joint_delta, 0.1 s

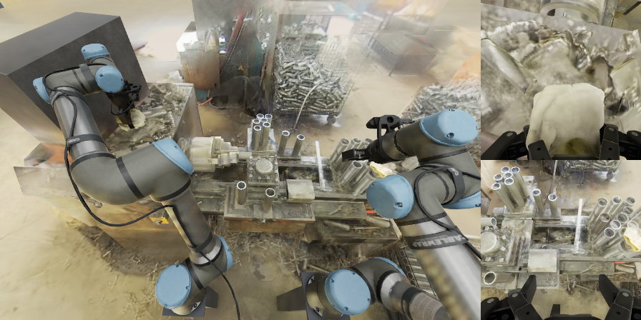R joints -73 -54 -110 -79 83 14, 373 -341 1348, 48 0 -88, 2 -100 1, 88. L joints -52 -116 -52 -101 90 116, 615 581 1295, 1 0 -100, -98 -19 -1, 66. Camera -62 65 1857, 64 1 -77, 3 -100 1

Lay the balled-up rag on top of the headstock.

L506503438557500517459
